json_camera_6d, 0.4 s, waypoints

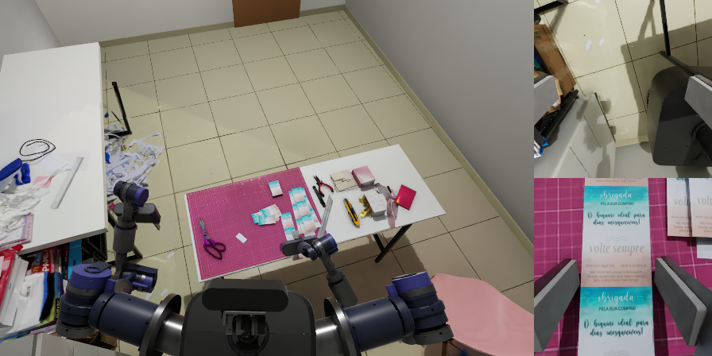R 121 286 1443, -12 6 99, 97 -20 13, 51. L -516 211 1367, -2 56 83, 100 1 1, 90. Camera 1381, 0 -55 -83
{"right": {"position": [0.121, 0.286, 1.443], "rotation": [-0.203, -0.979, 0.032, 0.972, -0.197, 0.128], "gripper": 0.051}, "left": {"position": [-0.516, 0.211, 1.367], "rotation": [0.006, -0.827, 0.562, 1.000, 0.014, 0.010], "gripper": 0.090}}

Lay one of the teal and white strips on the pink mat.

{"right": {"position": [0.128, 0.300, 1.418], "rotation": [-0.206, -0.978, 0.040, 0.972, -0.200, 0.126], "gripper": 0.049}, "left": {"position": [-0.514, 0.213, 1.367], "rotation": [0.007, -0.827, 0.563, 1.000, 0.015, 0.010], "gripper": 0.090}}
